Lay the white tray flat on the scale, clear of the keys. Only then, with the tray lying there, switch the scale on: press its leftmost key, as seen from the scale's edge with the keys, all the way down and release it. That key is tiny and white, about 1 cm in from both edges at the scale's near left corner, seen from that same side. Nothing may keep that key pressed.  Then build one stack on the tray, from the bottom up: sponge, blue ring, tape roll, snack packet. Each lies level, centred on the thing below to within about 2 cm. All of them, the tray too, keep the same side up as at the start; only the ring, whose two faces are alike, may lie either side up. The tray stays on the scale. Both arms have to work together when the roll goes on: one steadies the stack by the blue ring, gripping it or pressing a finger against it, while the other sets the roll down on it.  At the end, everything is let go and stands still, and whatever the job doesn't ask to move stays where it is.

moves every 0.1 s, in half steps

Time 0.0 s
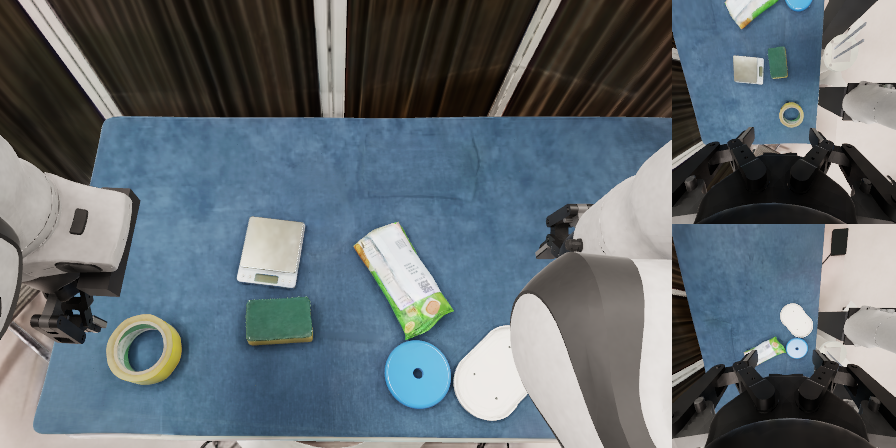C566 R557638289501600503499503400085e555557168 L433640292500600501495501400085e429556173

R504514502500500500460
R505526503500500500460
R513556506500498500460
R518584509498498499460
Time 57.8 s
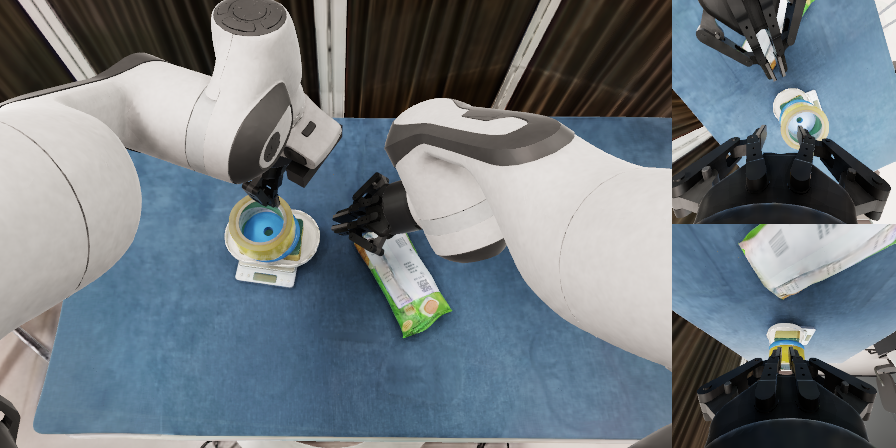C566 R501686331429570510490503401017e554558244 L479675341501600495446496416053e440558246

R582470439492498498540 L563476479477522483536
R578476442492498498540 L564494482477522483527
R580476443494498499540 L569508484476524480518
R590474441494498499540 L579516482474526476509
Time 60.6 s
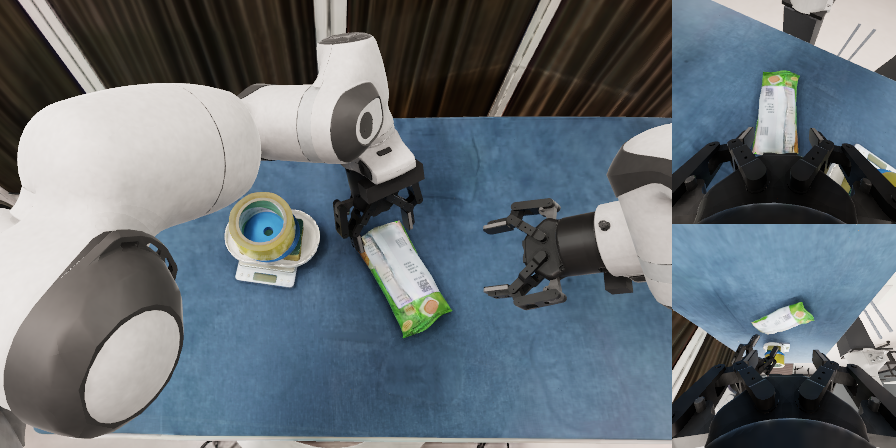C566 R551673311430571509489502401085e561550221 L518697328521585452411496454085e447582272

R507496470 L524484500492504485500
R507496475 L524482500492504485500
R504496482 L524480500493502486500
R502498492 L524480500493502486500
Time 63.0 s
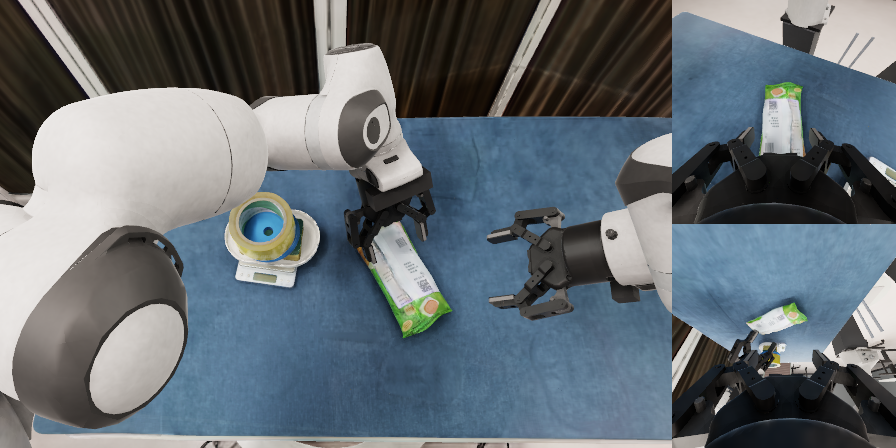C566 R552672307429570507491500400085e561550219 L524698322524581446409499458085e448584274

L522548457
L514546471
L506542483
L502538490
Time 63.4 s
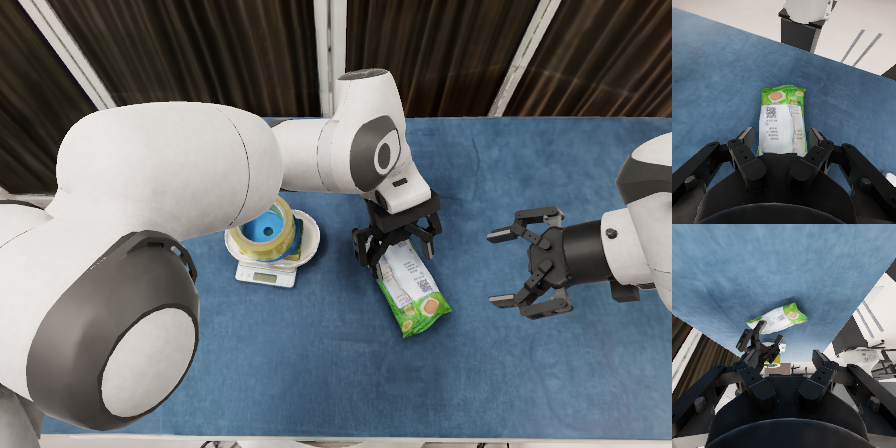C566 R552672307429570507491500400085e561550220 L527703317524581446409499459085e450584274

L503530495
L503528499
L503528499
L502530501
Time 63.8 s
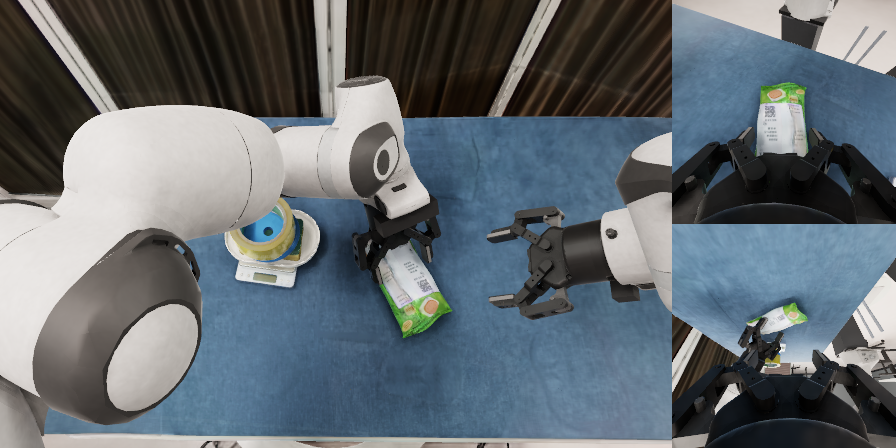C566 R552672307429570507491500400085e561550220 L527706317524581446409499458085e450586275

L502528501
L502528501504502500500
L501528503506504501500
L501526503506504501500
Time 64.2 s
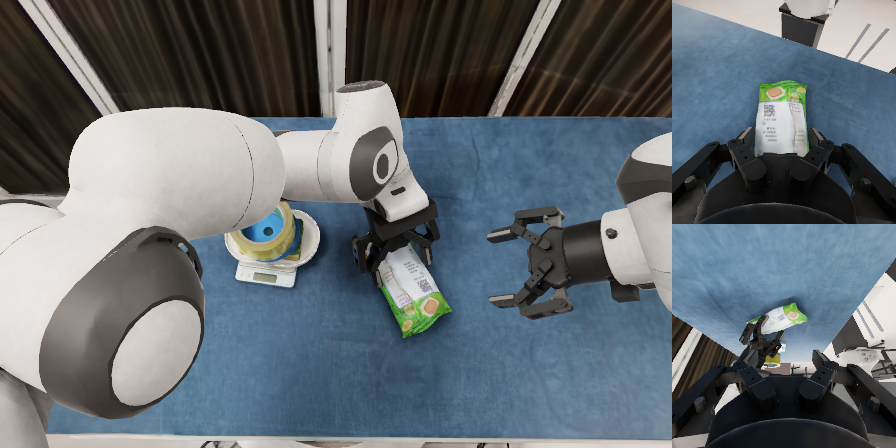C566 R552672307429570507491500400085e561550220 L527708316524580446409499458085e450587275

L500522504506504501500
L500522504506502501500
L500520504506502501500
L500520504506502501500
L500520504506502501500
L500518504506502501500
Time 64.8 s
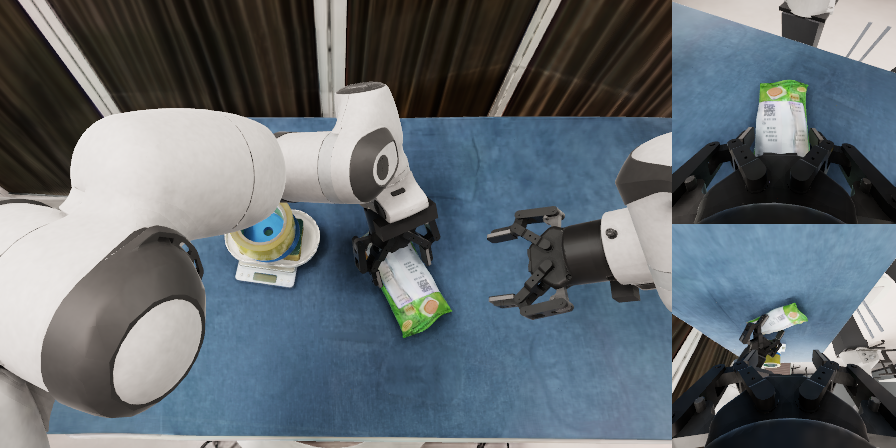C566 R552672307429570507491500400085e561550220 L527709316525580446409500458085e450587276

L498518504505502503500
L496516503
L496514503
L495512502
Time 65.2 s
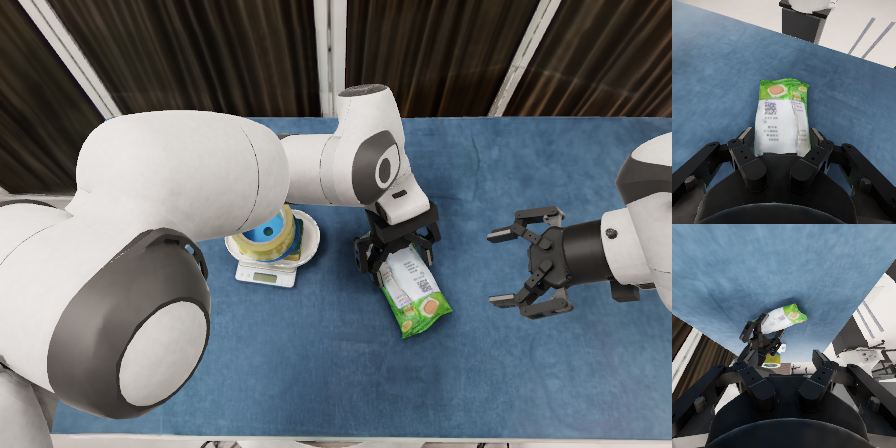C566 R552672307429570507491500400085e561550220 L528710317524581447409500458085e451587275

L495508502
L495506502
L497504501
L497504501
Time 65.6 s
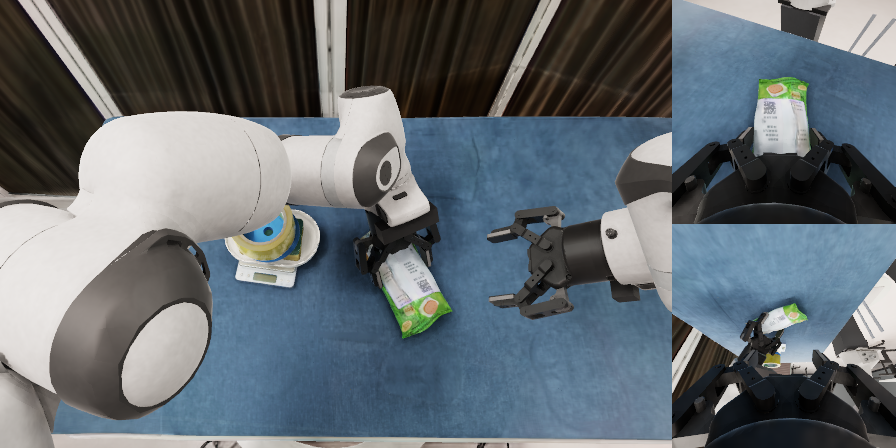C566 R552672307429570507491500400085e561550220 L527710317523582448409500459085e451587275

hold
hold
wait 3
L497500501500500500485
L497500501500500500485
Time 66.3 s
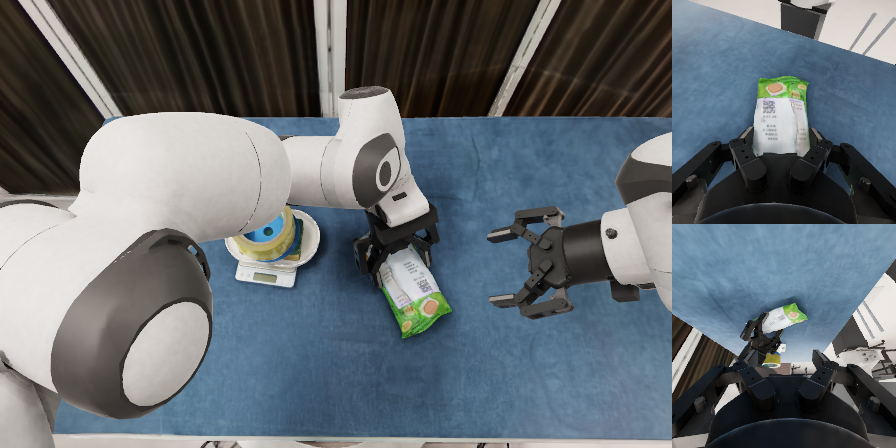C566 R552672307429570507491500400085e561550220 L527711317523582448409500459082e451587275

L500498500500500500488
L500498500500500500488
L500498500500500500488
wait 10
L498490499
L496482500
L480456504
L466430511
L464426510
L451410506498498499490
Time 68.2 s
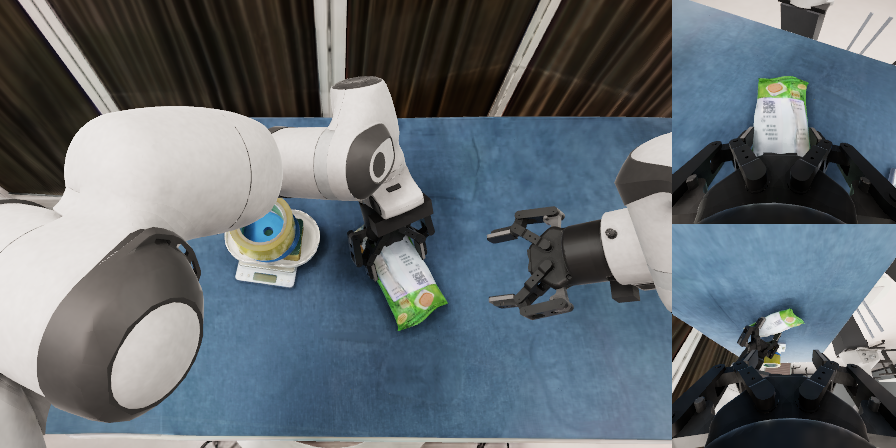C566 R552672307429570507491500400085e561550220 L525708319524583449409500458082e450586275

L442402501
L437394497496498500490
L449408491494498499490
R492498503498502499460 L450406490495498497490
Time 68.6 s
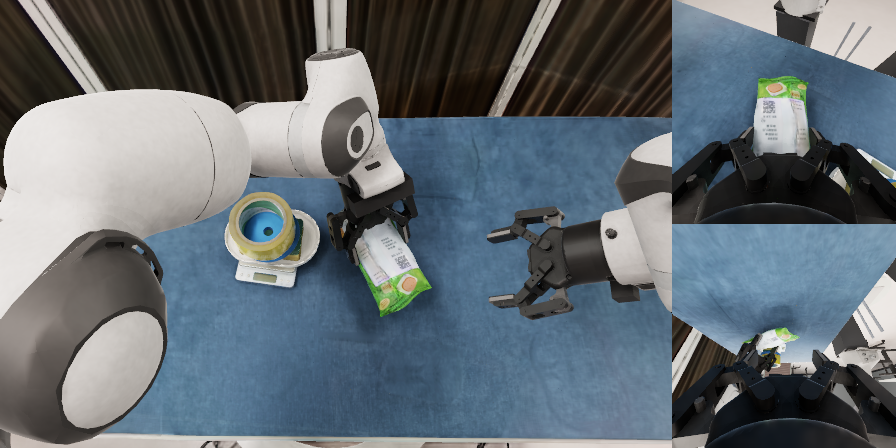C566 R552672307429570507491500400083e561550220 L516698323523584450410500457082e445579271

R482496505498504499460 L450406490495496497490
R475496506498506499460 L445400490493496497490
R478494505498504499460 L458412487494496495490
R457490511496510498460 L450416490494496495490
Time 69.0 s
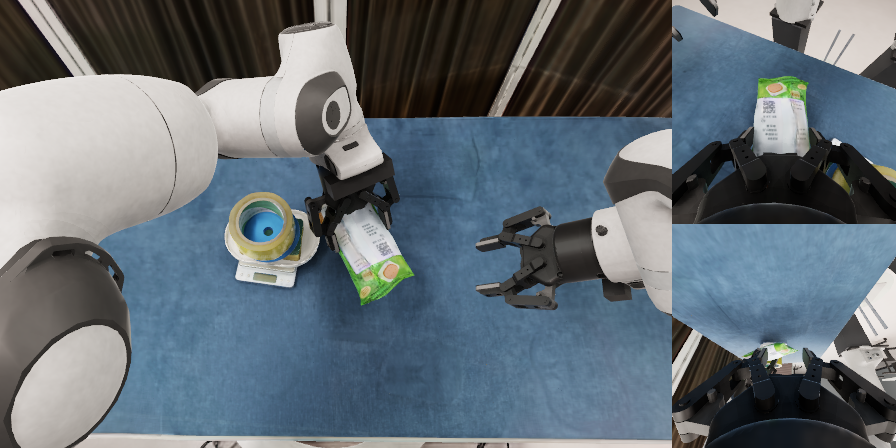C566 R549673308430571507488498401051e560550220 L508689326523584451410499456082e441574268

R439484518495514497460 L444422491494494495490
R422480521495518497460 L436424494494494495490
R410478522493520497463 L426434498493492492490
R407476520493522497472 L420444500493492492490
